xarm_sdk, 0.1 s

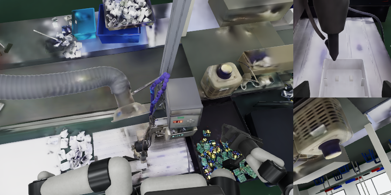R 195 -268 362, 76 -4 -64, 35 86 37, 89. L 144 113 65, 7 -99 -15, -100 -8 1, 55. Camera 24 81 1063, 44 -4 -90, -10 -100 0
right.set_servo_cartesian([195.3, -267.8, 362.0, 150.4, 42.3, 137.1])
right.set_gripper_position(840)
left.set_servo_cartesian([144.1, 112.5, 64.8, 177.9, -81.6, -83.6])
left.set_gripper_position(516)

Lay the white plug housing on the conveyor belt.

left.set_servo_cartesian([143.8, 113.0, 64.0, 178.8, -81.6, -84.7])
left.set_gripper_position(529)
